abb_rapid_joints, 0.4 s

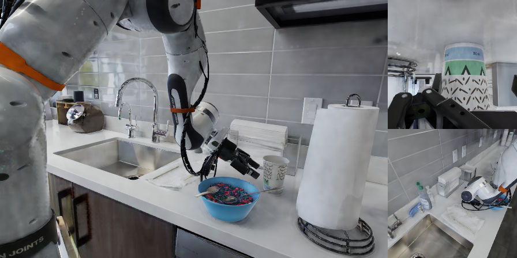R joints 0 38 16 -110 -97 119 141, 681 -6 55, 50 -71 -50, 82 57 1, 87. Camera 20 -437 370, 62 76 -21, 78 -63 3
MoveAbsJ [-0.2,37.6,15.6,-109.8,-96.6,118.8,141.2], vmax, fine, tool0;
g_MoveTo 86.7;

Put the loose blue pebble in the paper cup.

MoveAbsJ [-5.7,28.2,20.4,-117.6,-80.2,128.7,131.9], vmax, fine, tool0;
g_MoveTo 68.0;
